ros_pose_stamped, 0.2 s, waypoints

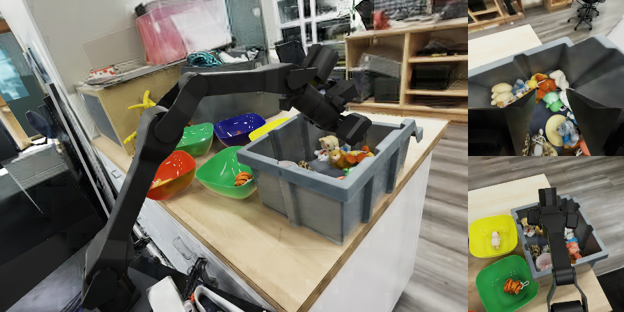R 501 -345 136, 46 -49 -74, -72 -69 2, 49. Camera -89 -425 433, 71 53 -46, 48 -85 -23
pose: {position: {x: 0.5007, y: -0.3451, z: 0.1357}, orientation: {x: 0.860, y: -0.363, z: 0.327, w: 0.148}}
gripper: {position: 0.0492}

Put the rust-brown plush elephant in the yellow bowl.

pose: {position: {x: 0.5209, y: -0.3544, z: 0.1004}, orientation: {x: 0.853, y: -0.380, z: 0.324, w: 0.149}}
gripper: {position: 0.0490}
